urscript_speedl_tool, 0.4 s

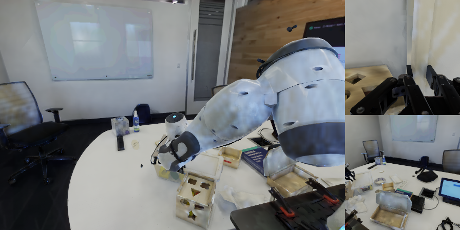R 60 553 694, 13 94 32, 35 -34 87, 28. Camera 679, 1 36 93, 100 -2 0

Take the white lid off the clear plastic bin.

speedl(in_tool([-0.001, 0.020, -0.052, 0.00, 0.00, 0.00]), a=5)
rq_move(255)
